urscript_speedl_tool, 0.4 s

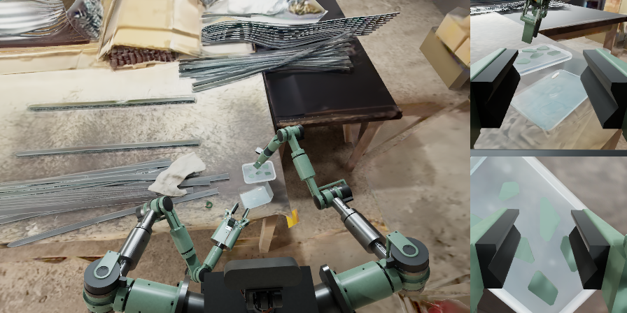R 97 1263 780, -23 96 18, 63 0 78, 34. L 2 1203 501, 46 14 88, 89 0 -46, 42. Camera 1321, -2 84 55, 100 2 0

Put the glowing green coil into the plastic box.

speedl(in_tool([0.015, 0.000, -0.050, -0.01, 0.00, 0.01]), a=5) # right
rq_move(89) # right
speedl(in_tool([0.000, 0.000, 0.000, 0.00, 0.00, 0.00]), a=5) # left
rq_move(105) # left
